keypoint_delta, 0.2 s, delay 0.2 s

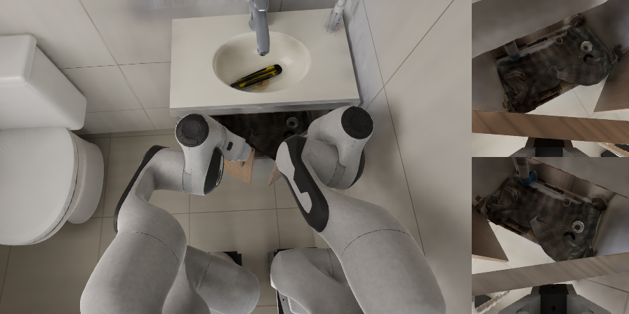R 200 824 342, -12 96 27, 88 -2 47, 0. L -61 825 338, 13 95 30, 91 1 -41, 0. Camera 1199, -2 94 33, 100 2 0

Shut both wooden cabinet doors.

R486511509500488540503488532 L511510507492489537490489529
